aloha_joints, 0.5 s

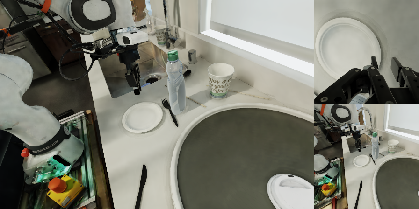R joints -13 -20 21 -156 -7 131 36, 354 3 70, -11 -21 -97, 41 88 -24, 28. Camera 283 -482 415, 20 71 -67, 89 -41 -18
[-0.232, -0.345, 0.363, -2.722, -0.127, 2.281, 0.627, 0.32]

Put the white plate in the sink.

[-0.279, -0.245, 0.375, -2.672, -0.172, 2.306, 0.723, 0.32]
